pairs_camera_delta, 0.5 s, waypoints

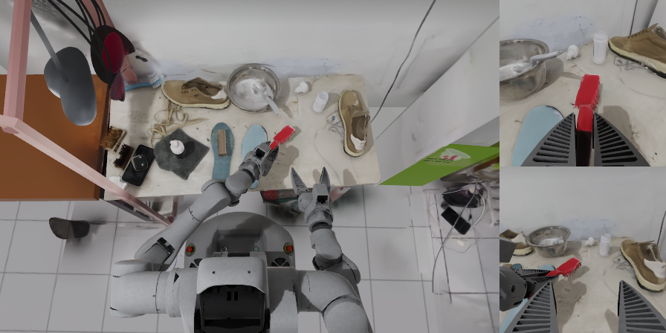R 203 16 1161, -3 -68 73, 100 -1 2, 99. L 88 -77 1319, 42 -45 79, 83 54 -13, 27. Camera 1302, 1 -29 -96

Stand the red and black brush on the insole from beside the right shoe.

R: position x=+0 y=+0 z=+0 grip=+1 | L: position x=-78 y=+28 z=-6 rotation rx=-0.4 ry=-8.7 rz=-30.1 grip=-27
